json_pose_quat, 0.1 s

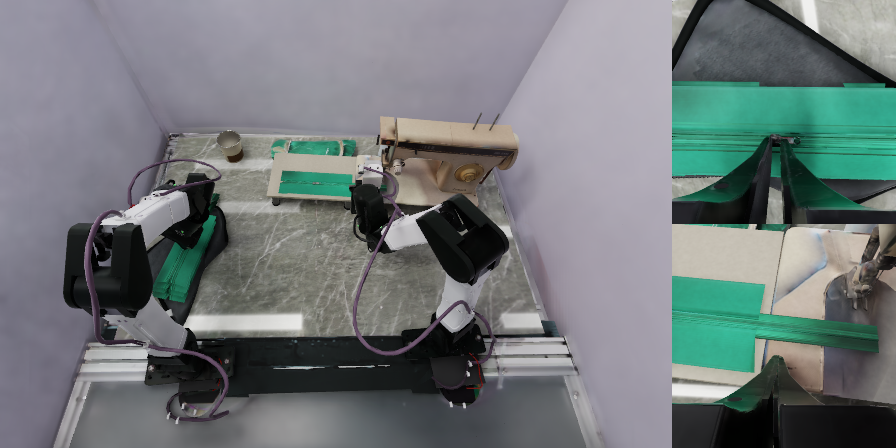R 425 -149 86, 96 -3 -29, -3 -100 0, 0. L 304 349 67, 11 64 -76, 96 -26 -8, 10. Camera -134 -8 861, 51 -7 -86, -9 -100 2
{"right": {"position": [0.425, -0.149, 0.086], "rotation": [0.011, 0.804, -0.012, 0.594], "gripper": 0.000}, "left": {"position": [0.304, 0.349, 0.067], "rotation": [0.239, -0.753, -0.558, -0.252], "gripper": 0.010}}

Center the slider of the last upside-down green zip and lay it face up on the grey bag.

{"right": {"position": [0.432, -0.152, 0.075], "rotation": [0.016, 0.805, -0.015, 0.593]}, "left": {"position": [0.299, 0.350, 0.068], "rotation": [0.227, -0.756, -0.559, -0.254], "gripper": 0.000}}
